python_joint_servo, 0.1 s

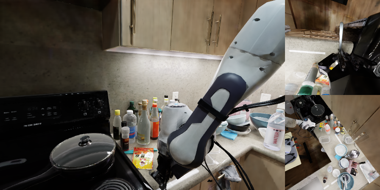R joints 11 36 7 -120 -9 161 15, 559 192 23, 8 4 -100, -21 98 2, 8. Camera 172 475 490, 89 -42 -20, -42 -91 2
arm.servo_j([0.199, 0.625, 0.114, -2.097, -0.159, 2.818, 0.254])
arm.gripper.move(0.008)

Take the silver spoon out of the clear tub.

arm.servo_j([0.222, 0.632, 0.092, -2.090, -0.174, 2.815, 0.265])
arm.gripper.move(0.022)
